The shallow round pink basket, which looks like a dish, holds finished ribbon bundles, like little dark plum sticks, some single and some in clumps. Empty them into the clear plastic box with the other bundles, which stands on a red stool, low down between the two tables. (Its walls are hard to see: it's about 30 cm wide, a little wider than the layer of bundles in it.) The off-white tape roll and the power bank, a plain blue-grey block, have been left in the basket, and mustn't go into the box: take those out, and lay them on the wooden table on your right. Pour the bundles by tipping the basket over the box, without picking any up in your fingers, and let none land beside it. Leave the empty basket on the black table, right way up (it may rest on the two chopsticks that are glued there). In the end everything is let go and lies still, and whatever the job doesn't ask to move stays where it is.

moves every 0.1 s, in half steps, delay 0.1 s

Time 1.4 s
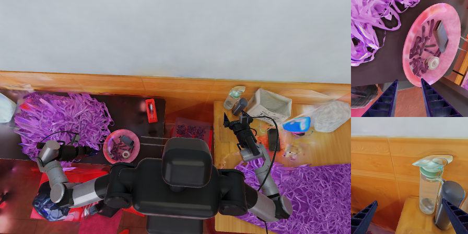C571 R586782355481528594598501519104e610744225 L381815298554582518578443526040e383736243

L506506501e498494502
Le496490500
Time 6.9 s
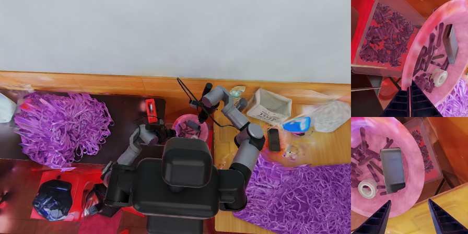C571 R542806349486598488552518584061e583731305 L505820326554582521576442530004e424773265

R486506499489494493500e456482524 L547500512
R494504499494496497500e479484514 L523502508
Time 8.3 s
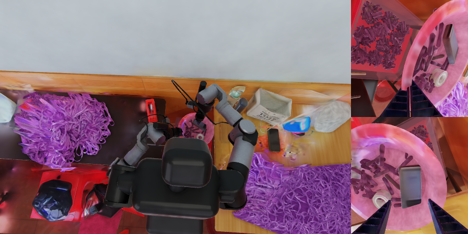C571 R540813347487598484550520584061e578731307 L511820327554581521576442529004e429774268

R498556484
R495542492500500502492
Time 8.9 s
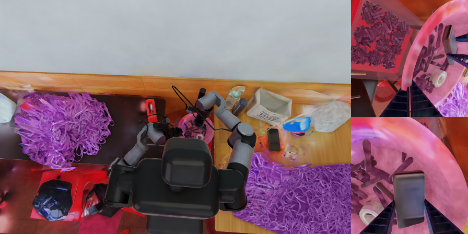C571 R540822345487598485550520585046e578736305 L511820327554581521576442529004e429774268

R502500500500500500460
R502500500500500500460
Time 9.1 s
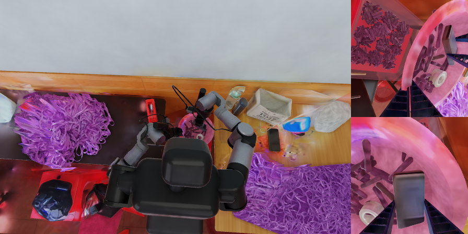C571 R540822345487598485550520585046e578736305 L511820327554581521576442529004e429774268

R502476502
R504452502
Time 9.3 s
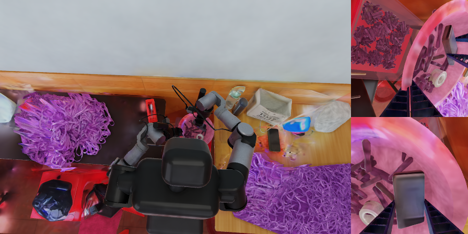C571 R540821345487598484550520584046e579735305 L511820328555581521576441529004e429774268

R501436506
R501432506
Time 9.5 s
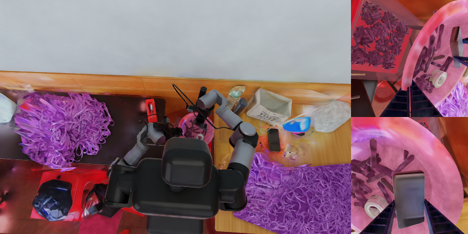C571 R541815345487598484550520584046e580733306 L511820328555581521576441529004e429774268

R501444506
R502458504
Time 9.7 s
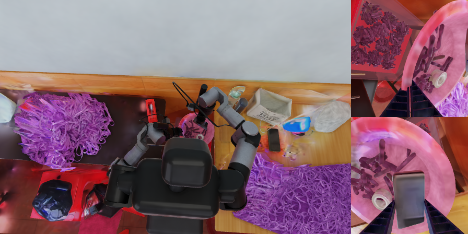C571 R541808346487598485550520584046e582730306 L511820328555581521576441529004e429774268

R500478500
R500492502e502486504
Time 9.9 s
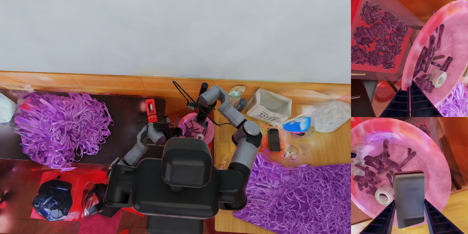C571 R541806346487598485550520585046e582729306 L511820327554581521576442529004e429774268

Re502490504
hold
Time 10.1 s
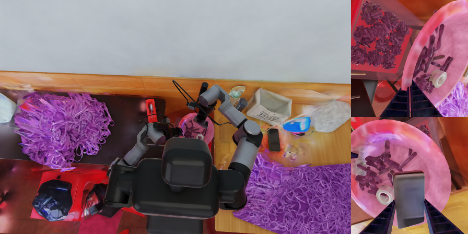C571 R541806346487598485549520585046e582728306 L511820327554581521576442529004e429774268

hold
hold
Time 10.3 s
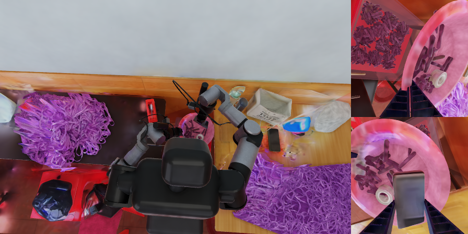C571 R541806346487598485550520584046e584728306 L511820327554581521576442529004e429774268

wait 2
R526498481
R555498463504500498490
R585500442506500495490
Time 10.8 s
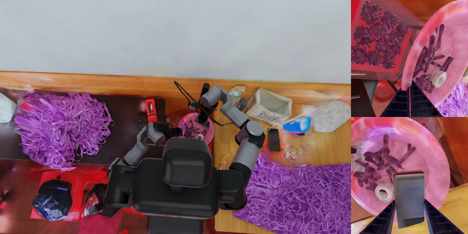C571 R547805342488598486551518584046e590727303 L511820327554581521576442529004e429774268

R598500430508498495490
R605500426507500493490
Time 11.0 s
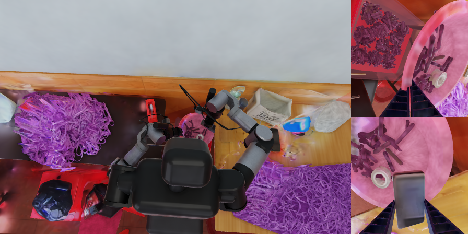C571 R558805336490599489551515585046e600726295 L511820327554581521576442529004e429774268

R603498424507500493490
R603502426509498493490
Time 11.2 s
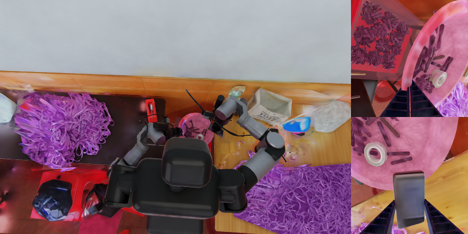C571 R569805328492599492552511585046e609722286 L511820327554581521576442529004e429774268

R603506426509498491490
R584544436507500493490
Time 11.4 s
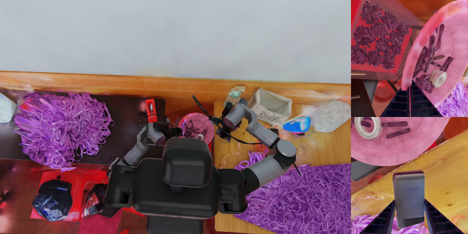C571 R581805321496600496552506585046e616718277 L511820327554581521576442529004e429774268

R567582447507500493490
R535610463
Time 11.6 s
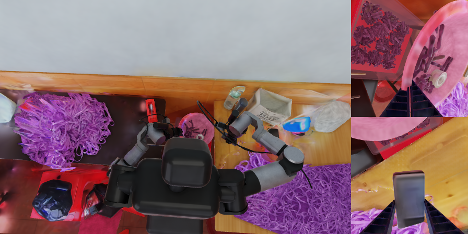C571 R588813316498600500551501586046e619717271 L511820327554581521576442529004e429774268

R510620483502500498490
R499598494
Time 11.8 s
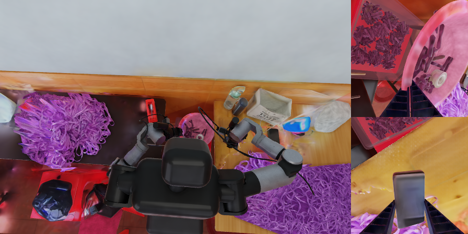C571 R589826315499600501551499586046e618722270 L511820327554581521576442529004e429774268

R503572490
R502548498
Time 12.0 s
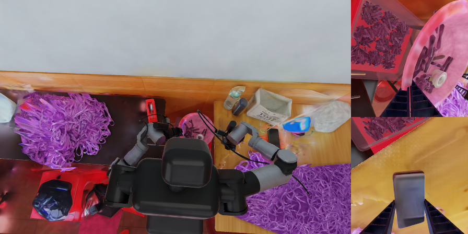C571 R589833315499600501551499586046e617727270 L511820327554581521576442529004e429774268

R502536496
R502520500500500500521
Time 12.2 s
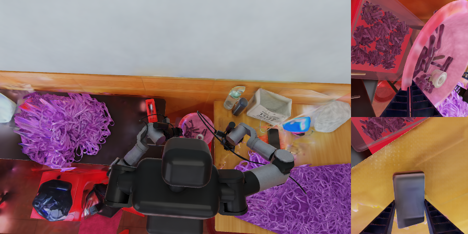C571 R589837314499600501552499586046e616730270 L511820327554581521576442529004e429774268

R500510498498500500521
R500504498500500500517
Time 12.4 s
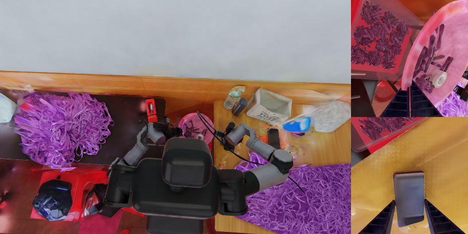C571 R589838314499600501552500586063e616730271 L511820327554581521576442529004e429774268

hold
hold
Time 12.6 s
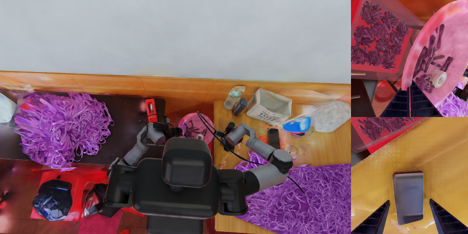C571 R589838314499600501552499586065e616731271 L511820327554581521576442529004e429774268

hold
hold
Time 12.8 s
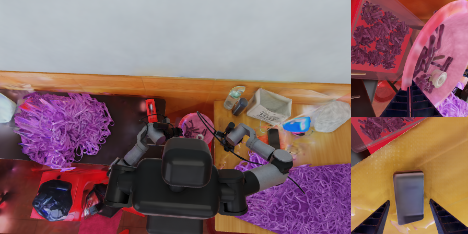C571 R589838314499600501552500586065e616730270 L511820327554581521576442529004e429774268

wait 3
R500466500
R500434500
R497398508500510500500
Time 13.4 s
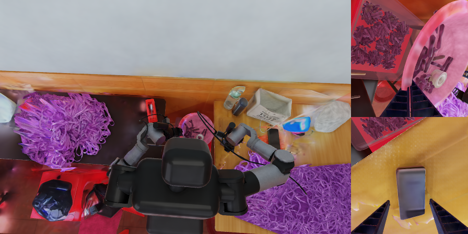C571 R589832314500600501552500586065e617726270 L511820327554581521576442529004e429774268

R494378505500520500500
R463382516504530500500
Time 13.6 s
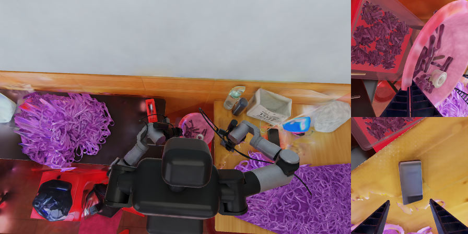C571 R589819314500600500559500581065e619720270 L511820327554581521576442529004e429774268

R433398518502538500500
R398442524502542502500
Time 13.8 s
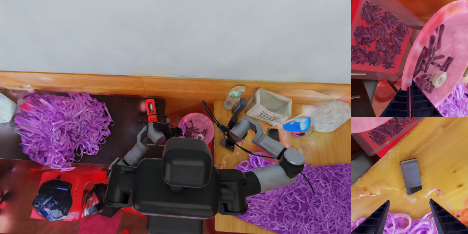C571 R583808315500600500571500571065e618718272 L511820327554581521576442529004e429774268

R378480530502544502500
R368498527500542502500e435572579
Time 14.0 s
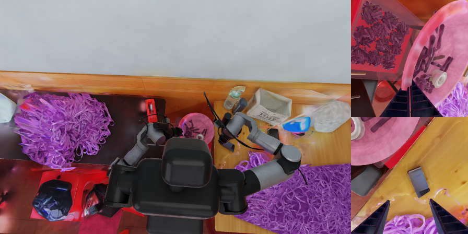C571 R570806317500600501582500557065e614722279 L511820327554581521576442529004e429774268

R374502528502542500500e425566577
R390502525502534500500
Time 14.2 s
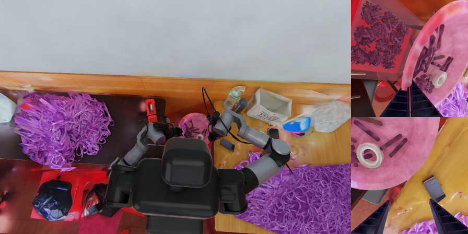C571 R557807320500600501591499542065e607729287 L511820327554581521576442529004e429774268

R408502521500524500500
R435502516500516500500
